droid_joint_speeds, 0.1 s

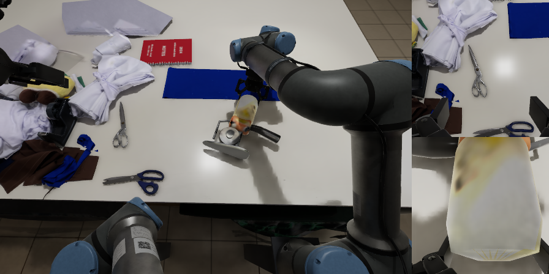R joints -75 -140 -61 -101 109 -154, 636 -187 39, -57 19 -80, 31 95 0, 84. L joints -45 -53 -110 -84 70 40, 375 362 444, 51 2 -86, -1 -100 -3, 87. Camera 68 -7 765, 47 2 -88, 2 -100 -1

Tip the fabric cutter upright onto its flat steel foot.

[0.06, 0.35, -0.32, 0.27, -0.12, 0.18, 0.51, 0.00, 0.00, 0.00, 0.00, 0.00, 0.00, 0.00]
